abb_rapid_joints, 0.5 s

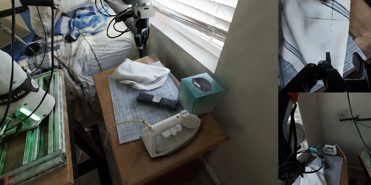R joints 8 30 7 -120 -8 143 71, 531 141 136, -10 -4 -99, 75 65 -10, 44. Camera 278 -496 545, 19 65 -73, 90 -41 -13
MoveAbsJ [7.9,30.1,7.1,-120.1,-8.1,143.3,71.1], vmax, fine, tool0;
g_MoveTo 43.5;

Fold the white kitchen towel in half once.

MoveAbsJ [10.8,36.0,4.7,-115.5,-9.5,145.1,76.3], vmax, fine, tool0;
g_MoveTo 43.9;
